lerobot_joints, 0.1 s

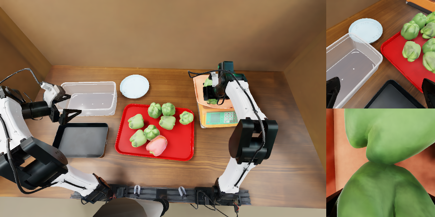R joints -1 114 98 -54 -1 -6, 458 -252 144, 33 3 -94, 8 -100 -1, 74. L joints 46 102 99 -90 53 94, 318 375 272, 54 -60 -59, -73 -69 3, 96. Camera -4 -12 845, 48 2 -88, 3 -100 0
{"right_j1.pos": -1.2, "right_j2.pos": 113.5, "right_j3.pos": 97.6, "right_j4.pos": -54.2, "right_j5.pos": -1.3, "right_j6.pos": -5.9, "right_grip.pos": 77, "left_j1.pos": 46.2, "left_j2.pos": 101.9, "left_j3.pos": 98.5, "left_j4.pos": -90.4, "left_j5.pos": 53.4, "left_j6.pos": 93.9, "left_grip.pos": 100}

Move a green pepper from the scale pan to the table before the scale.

{"right_j1.pos": -1.5, "right_j2.pos": 109.5, "right_j3.pos": 98.1, "right_j4.pos": -54.7, "right_j5.pos": -1.1, "right_j6.pos": -6.3, "right_grip.pos": 71, "left_j1.pos": 46.2, "left_j2.pos": 101.9, "left_j3.pos": 98.5, "left_j4.pos": -90.4, "left_j5.pos": 53.4, "left_j6.pos": 93.9, "left_grip.pos": 100}
